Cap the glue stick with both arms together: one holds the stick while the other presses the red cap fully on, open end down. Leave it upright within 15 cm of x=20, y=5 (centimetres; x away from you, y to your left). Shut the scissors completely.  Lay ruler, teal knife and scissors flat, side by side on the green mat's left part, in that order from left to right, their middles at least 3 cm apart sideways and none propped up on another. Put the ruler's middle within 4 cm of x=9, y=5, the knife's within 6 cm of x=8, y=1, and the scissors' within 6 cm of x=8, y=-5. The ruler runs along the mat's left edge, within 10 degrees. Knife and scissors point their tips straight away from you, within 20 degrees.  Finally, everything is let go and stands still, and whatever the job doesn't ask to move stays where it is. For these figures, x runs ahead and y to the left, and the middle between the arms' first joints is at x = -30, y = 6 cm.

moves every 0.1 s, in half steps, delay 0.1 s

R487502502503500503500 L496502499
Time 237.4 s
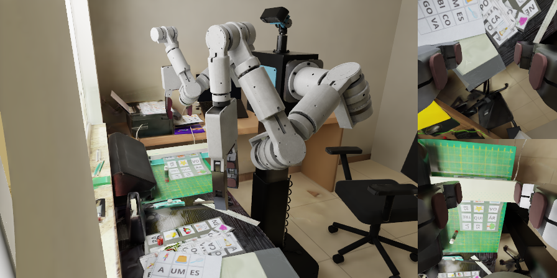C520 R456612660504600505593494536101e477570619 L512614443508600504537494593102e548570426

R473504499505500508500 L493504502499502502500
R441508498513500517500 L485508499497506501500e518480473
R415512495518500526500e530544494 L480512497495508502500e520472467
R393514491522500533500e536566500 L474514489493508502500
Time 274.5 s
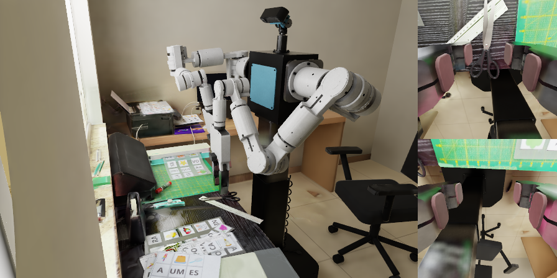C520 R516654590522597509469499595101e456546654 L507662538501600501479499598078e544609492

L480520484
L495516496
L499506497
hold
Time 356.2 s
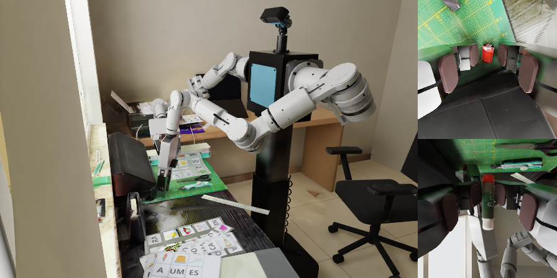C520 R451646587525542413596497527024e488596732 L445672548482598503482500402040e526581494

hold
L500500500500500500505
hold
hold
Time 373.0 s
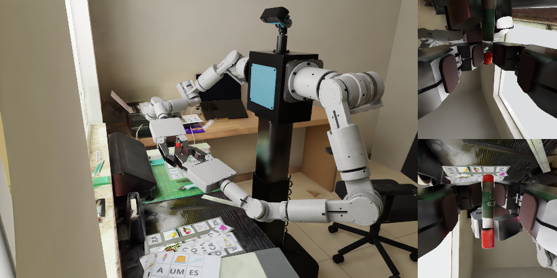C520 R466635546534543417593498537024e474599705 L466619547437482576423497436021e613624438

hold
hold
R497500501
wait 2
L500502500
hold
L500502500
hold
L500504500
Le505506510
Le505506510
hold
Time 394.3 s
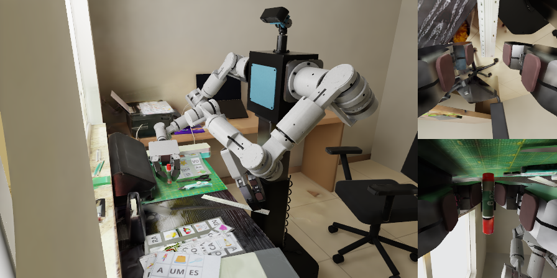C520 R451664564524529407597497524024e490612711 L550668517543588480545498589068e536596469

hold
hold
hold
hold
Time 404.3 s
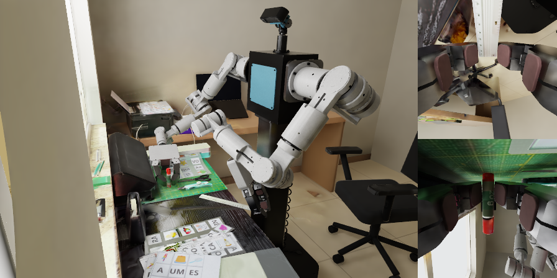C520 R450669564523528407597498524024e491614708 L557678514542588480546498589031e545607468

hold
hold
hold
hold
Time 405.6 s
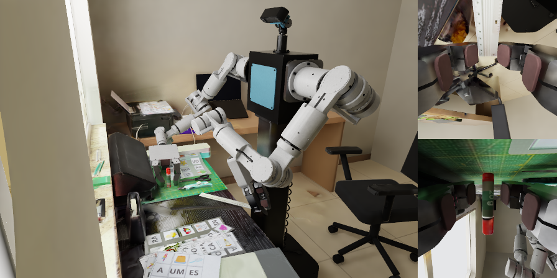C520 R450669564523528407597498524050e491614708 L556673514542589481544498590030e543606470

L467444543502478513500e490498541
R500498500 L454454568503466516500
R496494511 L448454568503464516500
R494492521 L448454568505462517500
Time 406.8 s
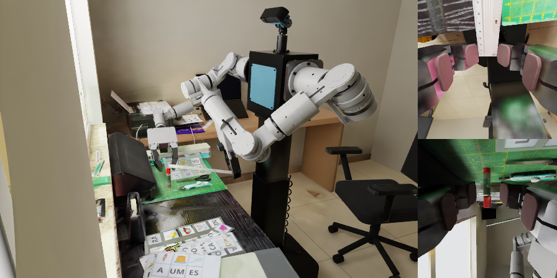C520 R445655584522543412597498523050e487600727 L525652556525597508479498598030e529588486

R497490514506500500500 L465500549500488500500
R499496504 L480500531500492500500e485468507
L491500514e488474493
hold
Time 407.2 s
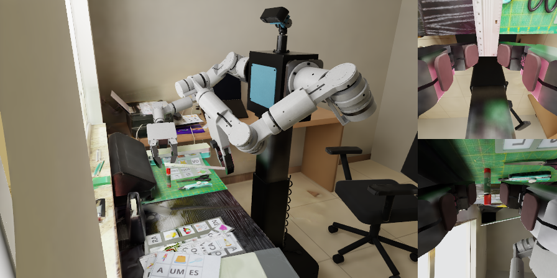C520 R445655586522546414597497523050e486596730 L520652565524597510472497596030e527583490

hold
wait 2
L500512500502500494500
L499522497505500487500
L499534497507500479500
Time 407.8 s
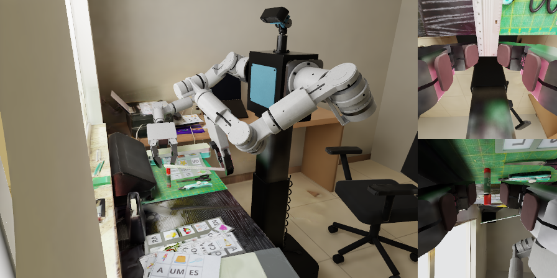C520 R445655586522546414597497523050e486596730 L519655564528595510473498596030e526583489

L499542497509500476500
L501542496507498475500e495486496
L501542498507498475500e490478503
L498536495503498486500
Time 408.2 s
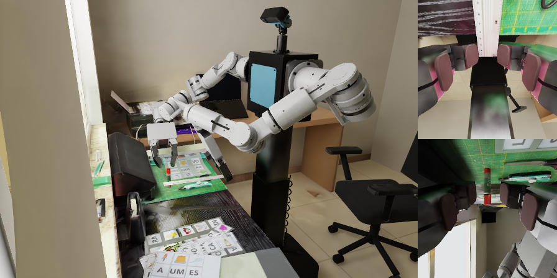C520 R445655586522546414597497523050e486596730 L520664563546587516472497596030e526583489

L500530500
L499526502
L502524501
L500514500
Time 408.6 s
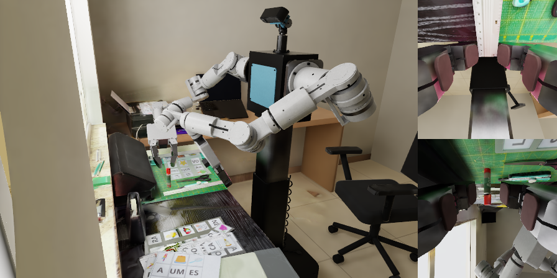C520 R445655586522546414597497523050e486596730 L519669564547587517471496596030e526582489

hold
hold
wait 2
L500500500501500496500
L500500500502500494500
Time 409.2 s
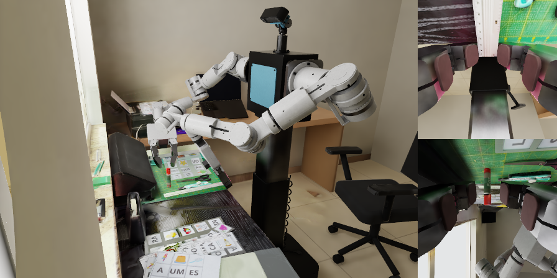C520 R445655586522546414597497523050e486596730 L520671563548586517471497596030e526583490

L500502500502500494500
L500500500502500494500
hold
hold
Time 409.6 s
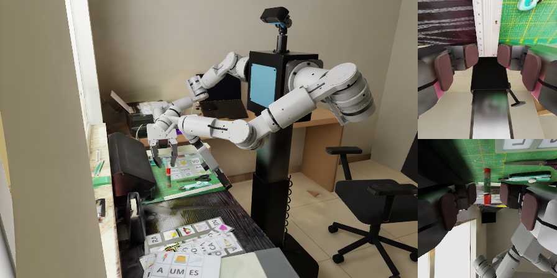C520 R445655586522546414597497523050e486596730 L519671563550585518471497596030e526581491

L500500500501502498519
L502500501501502498519
hold
L500500500500500500505
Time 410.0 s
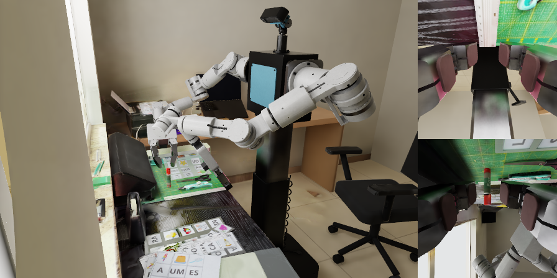C520 R445655586522546414597497523050e486596730 L519671563551584518472497596047e526580491

L500488500
L500478500
L500456494
L500436487500500500506
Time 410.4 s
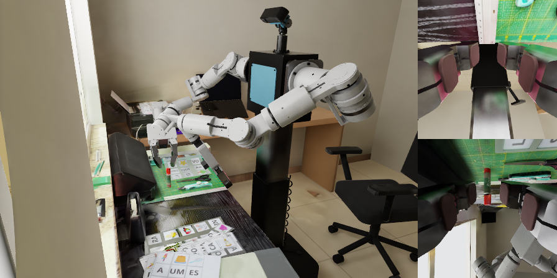C520 R445655586522546414597497523050e486596730 L520666563551584518471497596047e525580488

L504448448496498511523e501500428
L509464412493498521520e513518388
L515480388492500523525
L514482390493498521518
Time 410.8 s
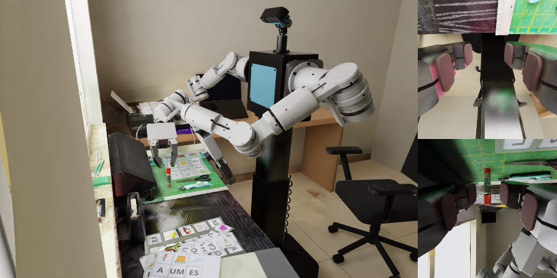C520 R445655586522546414597497523050e486596730 L521656548540590516470497595079e527580473

L513484405493498519523
L510488421494500517517
L504494446497500509506
L503496469498498506500
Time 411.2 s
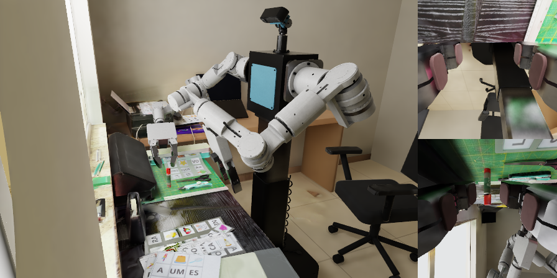C520 R445655586522546414597497523050e486596730 L523653531530595512470498595101e532583459

L501498485e507514498
L499500496e503514510
hold
hold
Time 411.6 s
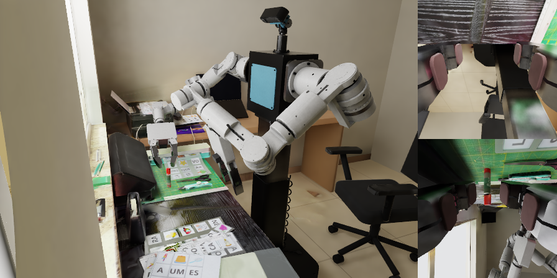C520 R445655586522546414597497523050e486596730 L524653529529595512468498595101e533584457

hold
hold
hold
hold
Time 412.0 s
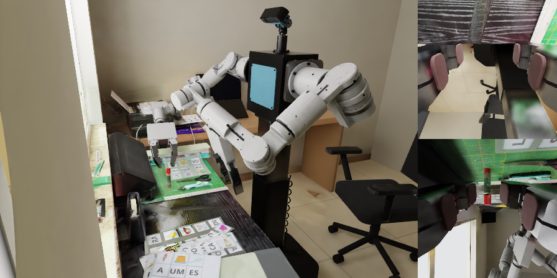C520 R445655586522546414597497523050e486596730 L524653529529595512469498595102e533585457

hold
hold
hold
hold
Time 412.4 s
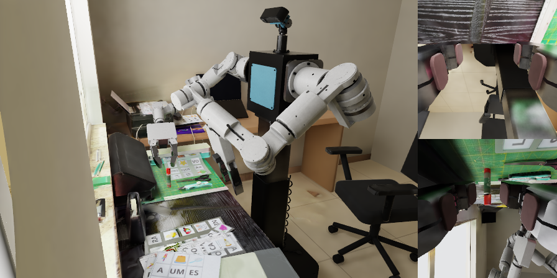C520 R445655586522546414597497523050e486596730 L524653529529595512469498595100e533585457

hold
hold
hold
hold
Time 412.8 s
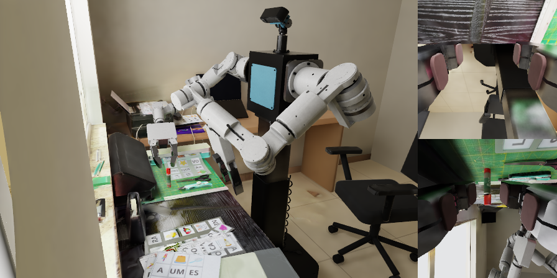C520 R445655586522546414597497523050e486596730 L524653529529595512469498595102e533585457

hold
hold
hold
hold
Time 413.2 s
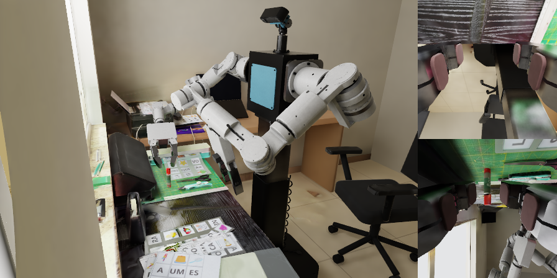C520 R445655586522546414597497523050e486596730 L524653529529595512469498595101e533585457

hold
hold
hold
hold
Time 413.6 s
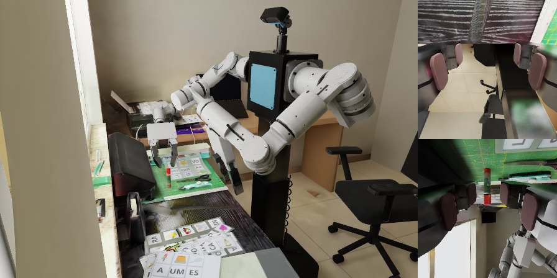C520 R445655586522546414597497523050e486596730 L524653529529595512469498595101e533585457

hold
hold
hold
hold
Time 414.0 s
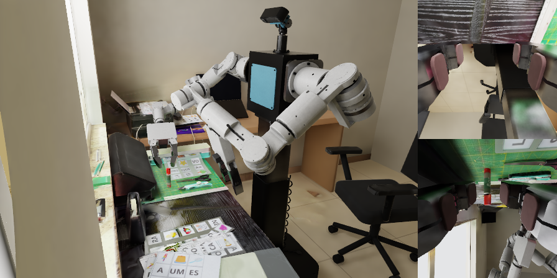C520 R445655586522546414597497523050e486596730 L524653529529595512469498595102e533585457

hold
hold
hold
hold
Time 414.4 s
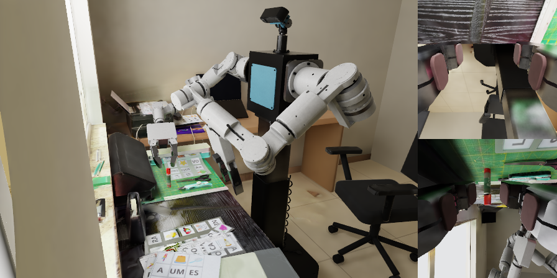C520 R445655586522546414597497523050e486596730 L524653529529595512469498595100e533585457

hold
hold
hold
hold
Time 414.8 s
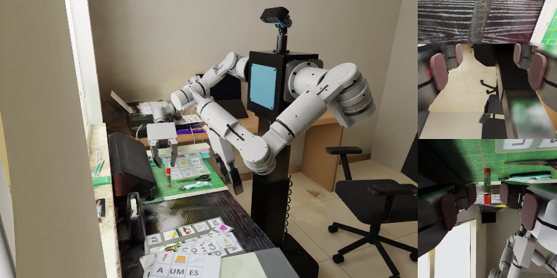C520 R445655586522546414597497523050e486596730 L524653529529595512469498595102e533585457

hold
hold
hold
hold
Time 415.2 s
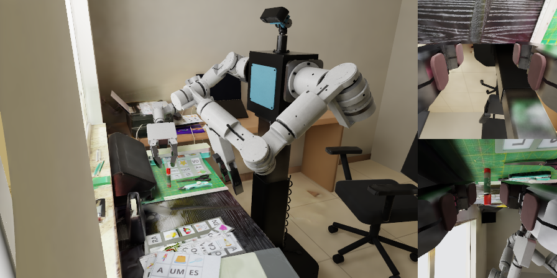C520 R445655586522546414597497523050e486596730 L524653529529595512469498595102e533585457

hold
hold
hold
hold
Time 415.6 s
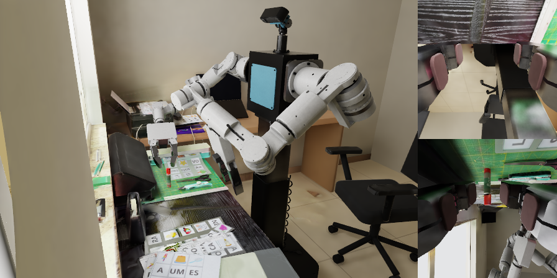C520 R445655586522546414597497523050e486596730 L524653529529595512469498595100e533585457

hold
hold
hold
hold
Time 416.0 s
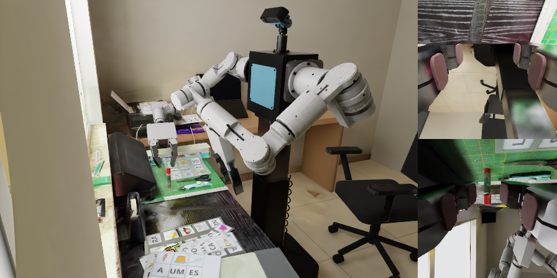C520 R445655586522546414597497523050e486596730 L524653529529595512469498595102e533585457

hold
hold
hold
hold
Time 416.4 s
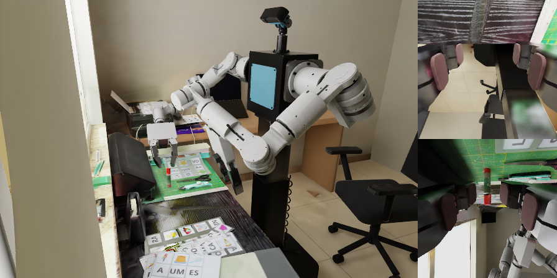C520 R445655586522546414597497523050e486596730 L524653529529595512469498595102e533585457

hold
hold
hold
hold
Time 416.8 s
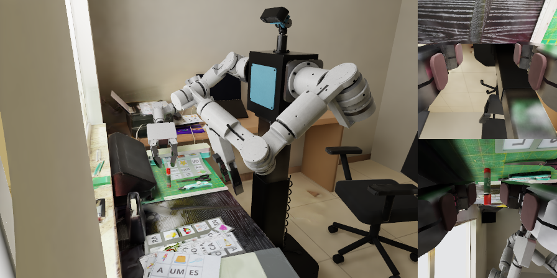C520 R445655586522546414597497523050e486596730 L524653529529595512469498595101e533585457

hold
hold
hold
hold
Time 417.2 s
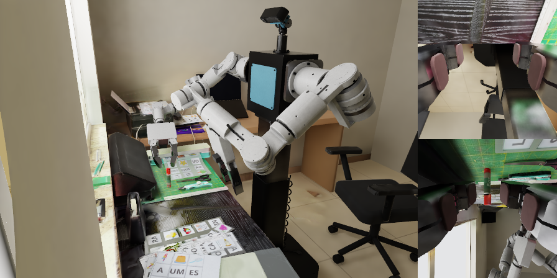C520 R445655586522546414597497523050e486596730 L524653529529595512469498595102e533585457

hold
hold
hold
hold
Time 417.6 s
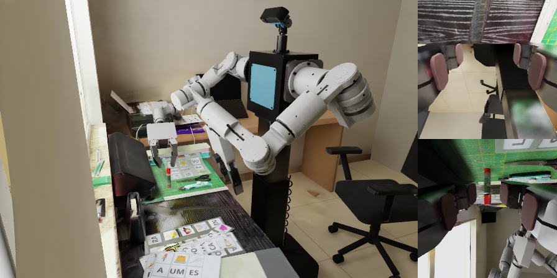C520 R445655586522546414597497523050e486596730 L524653529529595512469498595101e533585457

hold
hold
hold
hold
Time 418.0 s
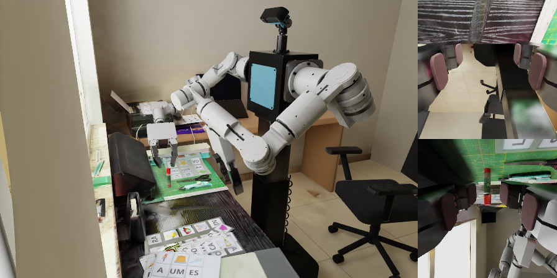C520 R445655586522546414597497523050e486596730 L524653529529595512469498595102e533585457

done
